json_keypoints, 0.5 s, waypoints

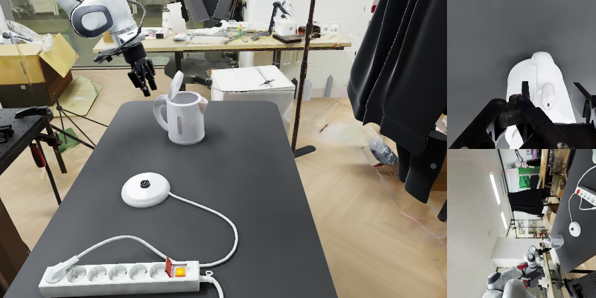R 503 355 172, 28 -7 -96, 24 97 0, 52. Camera 742 -710 624, 1 84 -55, 100 -2 0
{"arm": {"points": [468.9, 363.0, 286.4, 494.5, 320.1, 171.4, 511.5, 390.0, 171.7]}}

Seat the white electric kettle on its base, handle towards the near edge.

{"arm": {"points": [507.0, 357.7, 225.2, 541.3, 311.4, 113.9, 559.2, 381.5, 113.8]}}
